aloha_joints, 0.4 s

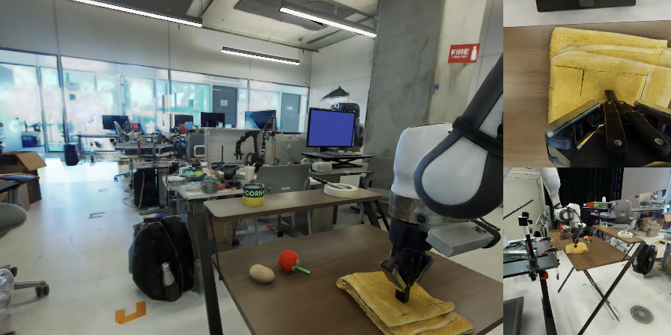R joints 6 41 -1 -121 -2 163 7, 546 52 30, -1 -1 -100, 0 100 -1, 0. Camera 264 527 367, 90 -40 -18, -40 -92 4
[0.102, 0.721, -0.012, -2.116, -0.034, 2.837, 0.127, 0.00]

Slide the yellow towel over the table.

[0.070, 0.743, -0.014, -2.098, -0.036, 2.843, 0.097, 0.00]
